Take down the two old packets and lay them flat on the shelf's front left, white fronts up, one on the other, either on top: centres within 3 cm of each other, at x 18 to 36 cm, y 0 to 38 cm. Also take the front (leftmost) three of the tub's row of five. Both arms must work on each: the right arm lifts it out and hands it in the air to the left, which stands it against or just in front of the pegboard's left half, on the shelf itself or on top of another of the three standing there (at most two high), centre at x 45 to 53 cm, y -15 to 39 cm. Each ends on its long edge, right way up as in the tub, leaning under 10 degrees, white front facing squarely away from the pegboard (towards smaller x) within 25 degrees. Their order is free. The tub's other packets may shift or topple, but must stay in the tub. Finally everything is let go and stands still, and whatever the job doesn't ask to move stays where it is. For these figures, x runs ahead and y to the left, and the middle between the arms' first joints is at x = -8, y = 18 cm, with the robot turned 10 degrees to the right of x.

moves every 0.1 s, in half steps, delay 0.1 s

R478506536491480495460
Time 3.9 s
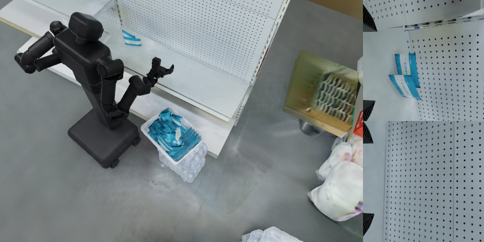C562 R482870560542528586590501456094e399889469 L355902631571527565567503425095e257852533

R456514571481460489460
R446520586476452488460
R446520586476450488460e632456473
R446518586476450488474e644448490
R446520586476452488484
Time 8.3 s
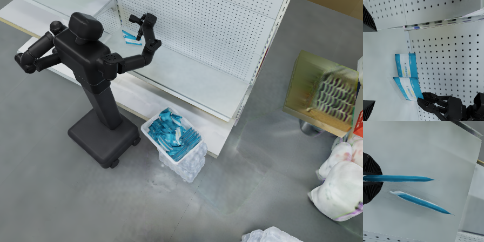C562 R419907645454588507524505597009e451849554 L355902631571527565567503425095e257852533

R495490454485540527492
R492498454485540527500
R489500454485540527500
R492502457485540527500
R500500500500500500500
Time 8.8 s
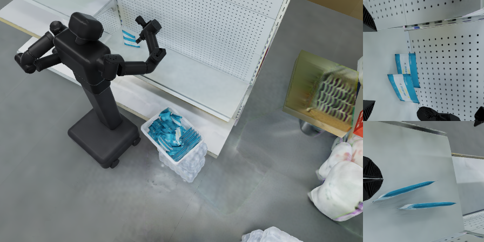C562 R418906633438576516554528579000e457854543 L355902631571527565567503425095e257852533

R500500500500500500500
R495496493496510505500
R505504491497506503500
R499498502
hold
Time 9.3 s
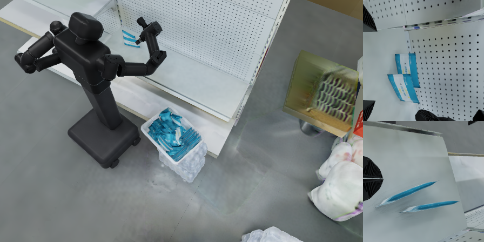C562 R418907632438577516554528579000e458856541 L355902631571527565567503425095e257852533

hold
hold
R508498512512492507532
R515496523525482513532
R528502526531478516526
R531502529534476518510
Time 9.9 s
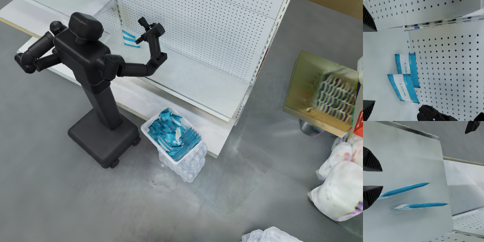C562 R420905637429568519541518589029e456858541 L355902631571527565567503425095e257852533

R531502529531478519500
R527502527528482516500
R517504517514492509500
R509504505
R503496503
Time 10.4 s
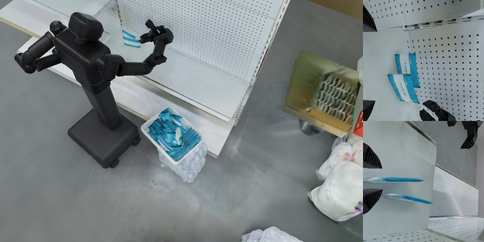C562 R424906641420557520528504596031e452860546 L355902631571527565567503425095e257852533

R502496501
hold
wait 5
R485510506
R471522510
R461530509
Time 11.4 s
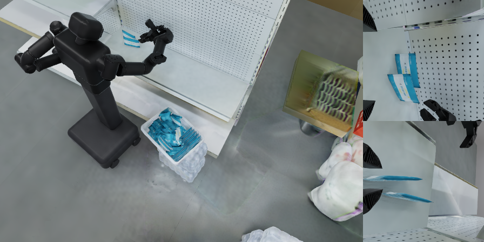C562 R422906643420556521528504596031e451860547 L355902631571527565567503425095e257852533

R462534505
R464532506
R461530506
R477520502500500500469
R493510499500500500469
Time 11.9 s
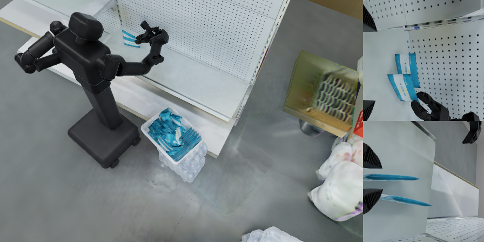C562 R414912644420556521528504596022e447863548 L355902631571527565567503425095e257852533

R500504500501500498478
R500504500500500497492e504492501
R500504500498500499492e504492501
R501506498498500499492
R501506498
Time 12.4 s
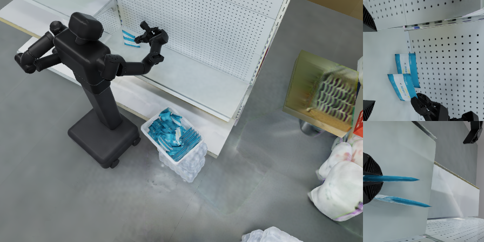C562 R414912645420556521528503596008e448862548 L355902631571527565567503425095e257852533

R500504497
R501504498
R500504500
hold
hold
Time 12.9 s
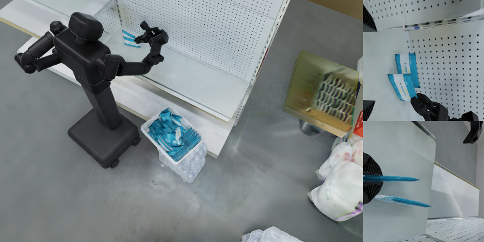C562 R414912645420556521528504596008e449862547 L355902631571527565567503425095e257852533

hold
R508478491497504503492
R517452483496508505492
R516450469491522516492
R503462459485534527492
R498488446481538531492
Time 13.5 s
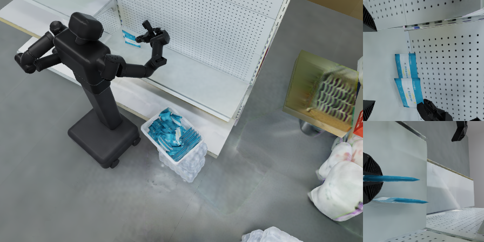C562 R417906640419552528540513591008e454863538 L355902631571527565567503425095e257852533

R494492448483538530492
R495496446483538530492
R494494448483538530492
R494496448483538530492
R496496449483538530492
